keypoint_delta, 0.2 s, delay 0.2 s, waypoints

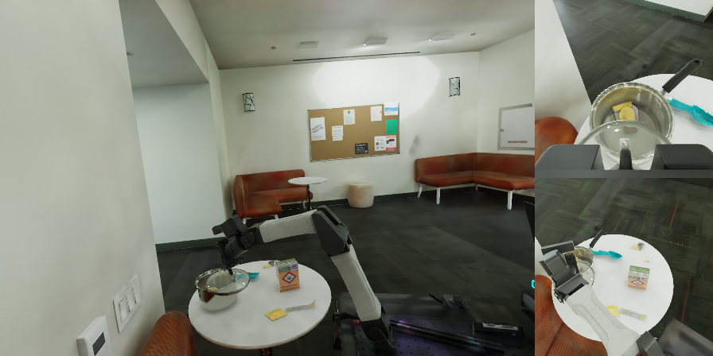R -197 458 927, -56 53 64, 75 1 66, 11. Camera 646, -1 14 99, 100 9 0

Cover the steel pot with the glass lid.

R467492582483497475460497466
